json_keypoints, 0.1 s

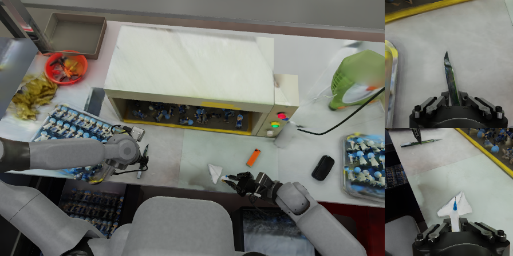R 306 -167 31, 30 64 -71, 91 -42 1, 13. L 351 170 15, 16 -5 -99, -30 -96 0, 17. Camera 51 -46 1124, 39 2 -92, 9 -100 1
{"right": {"points": [270.2, -244.0, 115.9, 291.4, -160.3, 31.0, 320.9, -173.9, 31.2]}, "left": {"points": [332.5, 176.5, 133.4, 345.9, 152.8, 15.1, 356.8, 188.1, 15.0]}}

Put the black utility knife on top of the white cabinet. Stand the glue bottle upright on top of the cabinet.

{"right": {"points": [270.8, -244.0, 120.7, 292.8, -160.8, 35.8, 320.8, -173.6, 36.0]}, "left": {"points": [332.7, 176.2, 137.9, 348.4, 160.8, 19.5, 354.3, 179.9, 19.5]}}
